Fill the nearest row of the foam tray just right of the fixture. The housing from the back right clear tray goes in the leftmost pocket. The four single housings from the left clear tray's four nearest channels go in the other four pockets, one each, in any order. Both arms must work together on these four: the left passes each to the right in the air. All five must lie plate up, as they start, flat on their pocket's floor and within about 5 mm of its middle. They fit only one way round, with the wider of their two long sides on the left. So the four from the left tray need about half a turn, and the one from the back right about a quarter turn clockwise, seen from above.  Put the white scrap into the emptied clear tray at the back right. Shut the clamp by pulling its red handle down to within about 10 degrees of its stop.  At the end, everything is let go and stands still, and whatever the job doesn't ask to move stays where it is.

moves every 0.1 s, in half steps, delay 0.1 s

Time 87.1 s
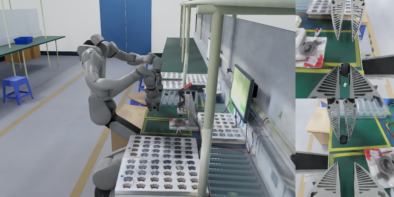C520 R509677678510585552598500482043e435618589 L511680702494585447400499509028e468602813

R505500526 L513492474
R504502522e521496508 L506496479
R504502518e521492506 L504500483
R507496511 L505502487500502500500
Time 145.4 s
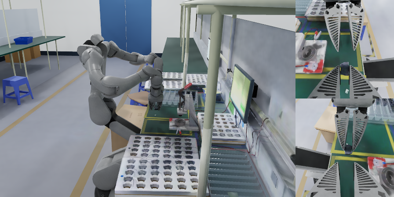C520 R511677682500585553600502498043e443616591 L512680697494585448400499510026e472601810

R505502510 L498502486
R505502508500500498500e510484497 L499502488
R507502507e510480495 L501504490
R515494504 L501504490
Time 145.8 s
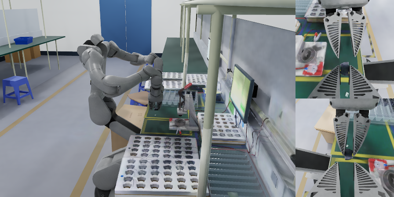C520 R510678685500585553600502498043e445615591 L512679695494585448401499510026e474601808

R509498507 L503504490e508490497
R505500506 L503502494e506488499
R504502502 L508496499
R504502498
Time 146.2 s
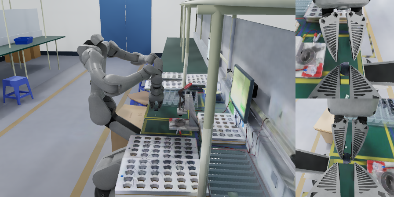C520 R511677686500585553600501498043e446614592 L512680693494585448400499510026e475600808

R504502496
R504502496
R504502496
R504502498
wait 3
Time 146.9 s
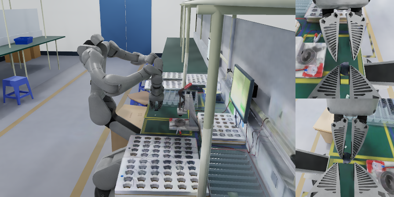C520 R512677686501585553600501498043e446614592 L512680693494585448400499510026e475600808

hold
R502510504500494500500
R503516508500490502500
R503510512502488502500
R503508512502492500500
R501508510e508486497
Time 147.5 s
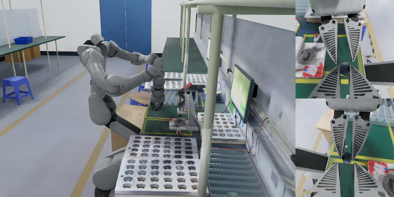C520 R512680687497585553600502503043e448614593 L512680693494585448400499510026e475600808

R499508510e508482495
R510492503
R503498506
R499504508
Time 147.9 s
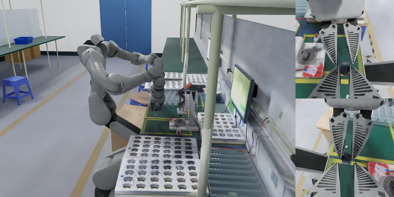C520 R513682688497585553600502504043e449613593 L512680693494585448400499510026e475600808

R497506508
R497506506
R496504504
R498502504e502490496
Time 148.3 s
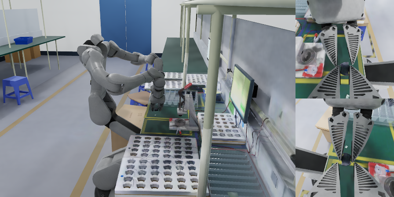C520 R513682689497585553600502504043e449613593 L512680693494585448400499510026e475600808

R498502504500498500495e502490496
R506492501500498498495
R498498502500500500494
R498500502500500500494
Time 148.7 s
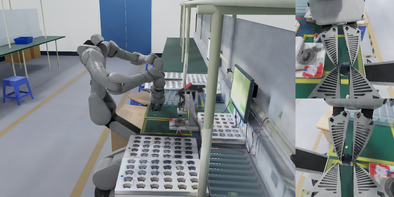C520 R512683689496585553600502504037e450612593 L512680693494585448400499510026e475600808

R498502500500500500494
R498502500500500500494
R498500500500500500494
R498498502500500500494
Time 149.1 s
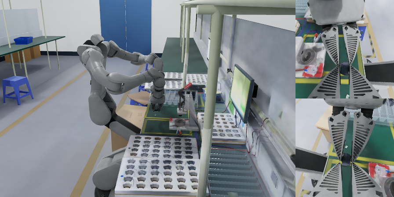C520 R513683689497585553600501504027e450612593 L512680693494585448400499510026e475600808

R498500502500500500494
R498500502500500500495
R498500500500500500495
R498500500500500500507
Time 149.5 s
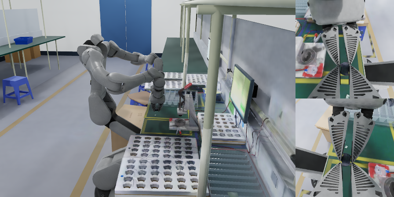C520 R513683689497585553600501504025e450612593 L512680693494585448400499510026e475600808

hold
hold
hold
L500500500500502500515
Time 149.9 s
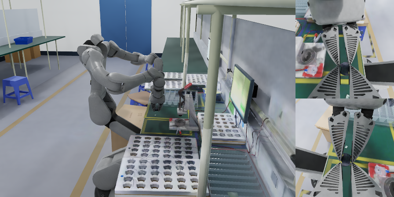C520 R513683689497585553600501504025e450612593 L512680693494585448400499510026e475600808

L500500500500502500515
L502500500500500498509
L504500500
hold
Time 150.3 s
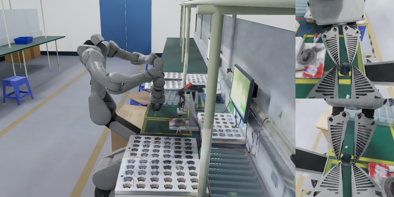C520 R512683689497585553600501504025e450612593 L512680693494585448401500510039e475600808

hold
hold
R500492486500502500500 L499492506
R499484472500506500500 L499482512
R498484450502514500500 L504476514498498500531
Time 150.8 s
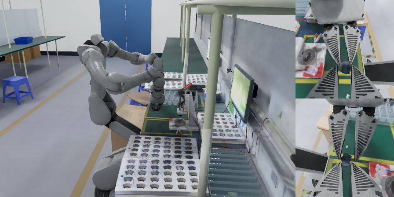C520 R512682688497585553600501503025e448611592 L512679694495585448401500510039e475600808

R498492430500522500500 L507472511494498501531
R497500436498520500500 L503480510494498501516
R495502434498522500500 L503484508494498503500
R494502426500526500500 L505480508492498503500
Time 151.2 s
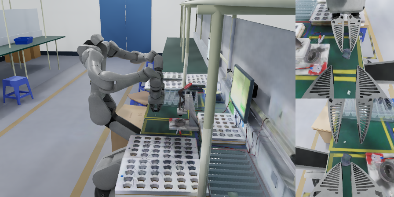C520 R511679677504584554600501491025e439608585 L514674696496583445400501509069e472598811

R491506417498526500500 L509478507490498501500
R494506444498516500500 L505490506494498501500
R496502448498516498500 L507488505492496501500e487486513
R495498436500522498500 L511476507488496501500e482484518
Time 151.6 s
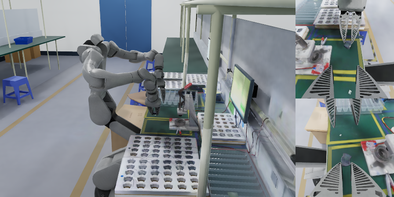C520 R510679665511584553597501477025e428603579 L516670697496580441400501507069e469597814

R493500420498526498500 L521472512488494499500
R496502446498516500500 L511486507492496501500
R494502446498516500500 L509486507492496503500
R495498436500522498500 L513474507488496501500
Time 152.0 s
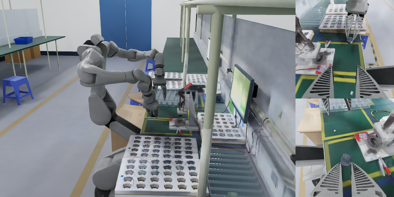C520 R510677654520584550594499465025e418598576 L519666699498576435400501504069e465594817

R460528414501530508500e411540510 L517474508486494502500
R451538423501528512500e417544511 L509488505492496501500
R448536407501532512500e405558518 L509486507492496501500
R447534387501538510500e396576526 L513474505488496501500
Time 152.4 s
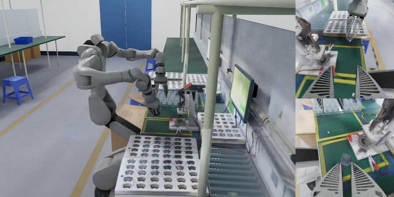C520 R513674648527583549591496458025e412602577 L521661700500571430400501501069e462593820

R446534373501544510500e393582530 L519474510486494502500
R446538393501536512500e412566526 L511484505492496501500
R445542403504534514500e424554526 L511486505492496501500
R459532424503530510500 L514476502486496502500e485512506
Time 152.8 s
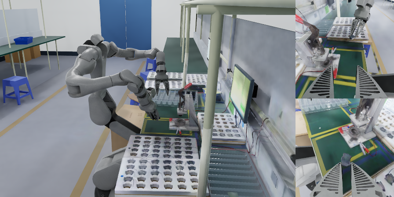C520 R508676631534583543581497441025e400613581 L524656702502566425400501498069e459593822

R474516428500528504500 L521474506486494502500e483516506
R470512431500526502500 L514482498486494504500
R464512432500528502500 L517478494484496502500
R463514436500526502500 L521476494486496500500
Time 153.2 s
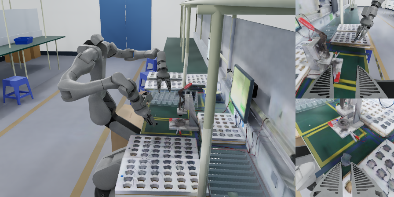C520 R503677616541584537568499427025e389619585 L528651702505559419400501494069e457595822

R463514436500526502500 L525476487486494500500
R461512434500528502500 L528476481486494500500
R463512436500528502500 L526478481486494500500
R463510434500528502500 L530478477486494500500
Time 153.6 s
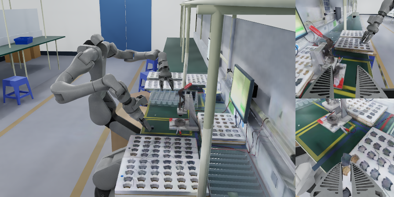C520 R497678604547583530554500416025e380622590 L534647700508551415400501491069e457597822

R462508430500528500500 L531480472486496500500e510534485
R463510434500528500500 L529480471486496498500e510534485
R461510434500528502500 L529482471486496498500
R462508430498528500500 L533482472486494498500
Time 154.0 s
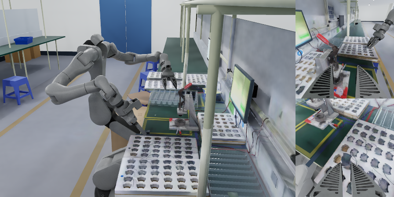C520 R490679592552583521538500407025e372625595 L539643695512543411401501487069e459602819

R464508432498526500500 L533482474488494497500
R463508434500528502500 L531482474488494499500
R460508428500530502500 L535480472486494500500
R462506432500528500500 L533478472486496498500
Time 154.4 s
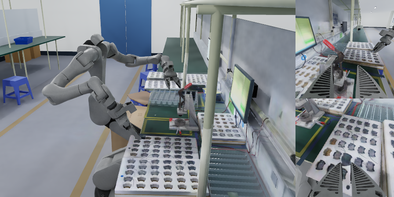C520 R483680579555583512520500402025e367628600 L546640690516535408401500483069e461607816

R465510435498524500500 L533478470486496498500
R467514439498520500500e481496510 L533478474488494497500
R470512447500516500500e483492506 L530480477490496497500
R478510464500512502500 L522486483492498497500
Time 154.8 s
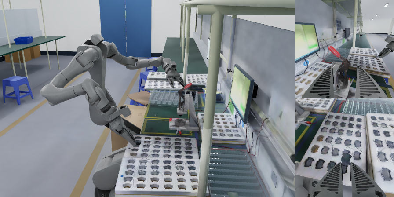C520 R477682568556583503505500400025e364629603 L552636685519527406402500480069e463611813

R485512473500506500500 L521486486494496497500
R487512475 L519488486494496499500
R487512477498504500500 L517490486494498499500
R490510479 L515490488
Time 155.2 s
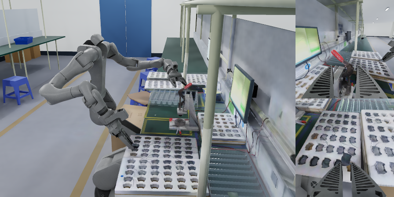C520 R474684563556583502502501400025e362628604 L555634682521522405402500478069e465614810

R492510483e489486493 L513490491496498498500
R492510485e489482491 L511492493
R492508485 L510494495496498498500
R494504487 L510494495
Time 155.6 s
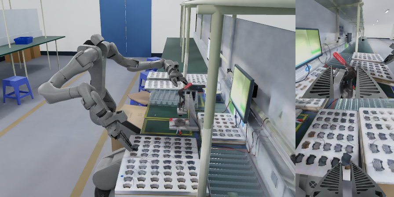C520 R473686561556583501501500400025e360627604 L557633681522520404403500477069e466615809

R495504489 L510496495
R495506489 L510496495498498500500
R495504490 L508496495
R497502494 L504498498
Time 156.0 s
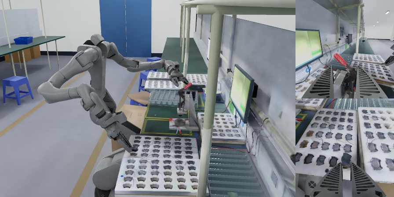C520 R473687560556583500500500400025e360626604 L558632680523518404403500477069e466615808

R497502494
R497502494
R498502496
R498500496
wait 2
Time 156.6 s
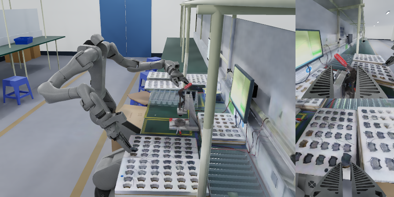C520 R472687559556583500500500400025e360626604 L559632680523518404403500476069e466615808

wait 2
R498506498
R498512498500496500500
R498514500
R498512500
R500510500
